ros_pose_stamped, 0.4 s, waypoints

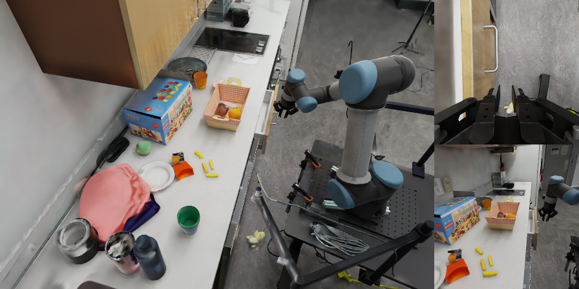R 520 -242 187, 13 -18 -98, -94 -32 -6, 18. Camera 141 890 1188, 39 -55 -73, -81 -58 0
pose: {position: {x: 0.5201, y: -0.2421, z: 0.1874}, orientation: {x: 0.807, y: -0.580, z: 0.104, w: 0.035}}
gripper: {position: 0.0179}

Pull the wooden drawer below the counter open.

pose: {position: {x: 0.5128, y: -0.2338, z: 0.2057}, orientation: {x: 0.814, y: -0.571, z: 0.083, w: 0.061}}
